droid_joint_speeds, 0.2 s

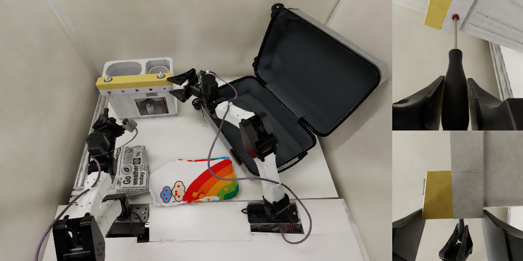R joints 31 129 98 28 -24 91, 499 111 251, 57 82 -4, -4 -2 -100, 70. L joints 7 50 21 26 1 65, 329 377 236, 99 11 -4, 1 -43 -90, 27. Camera -174 -17 949, 53 2 -85, 1 -100 -2

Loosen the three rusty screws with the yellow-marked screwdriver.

[0.00, 0.00, 0.00, 0.00, 0.00, 0.00, 0.66, 0.05, -0.02, 0.10, -0.13, 0.04, -0.71, 1.00]
